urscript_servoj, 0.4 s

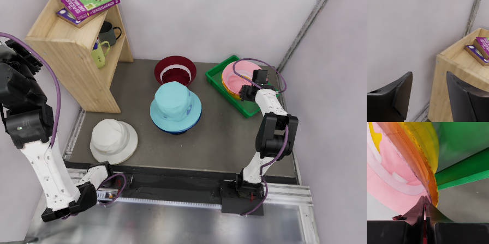R joints -4 102 77 -30 3 94, 465 -309 124, 54 -8 -84, -83 12 -55, 0. L joints 20 56 99 -30 -21 -1, 216 451 570, 73 66 19, 66 -75 9, 50. Camera -164 -47 958, 47 3 -88, 7 -100 0
servoj([-0.0676, 1.7846, 1.3361, -0.5267, 0.0446, 1.6333]) # right
rq_move(255) # right
servoj([0.3425, 0.9826, 1.7251, -0.5273, -0.3744, -0.0158]) # left
rq_move(107) # left

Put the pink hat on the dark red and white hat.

servoj([-0.0641, 1.7431, 1.5948, -0.8263, 0.0480, 1.6334]) # right
rq_move(106) # left
